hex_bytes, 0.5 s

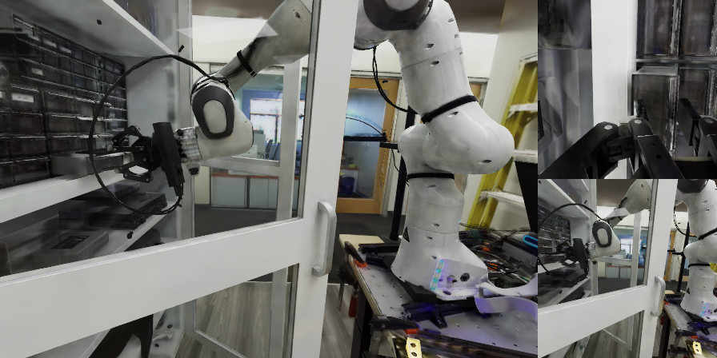R -374 87 553, -96 22 -18, -22 -98 -1, 32. Camera 126, 1 20 98, 100 -5 0

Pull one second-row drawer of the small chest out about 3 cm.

8057FF7EC7F77FF7FAA3C
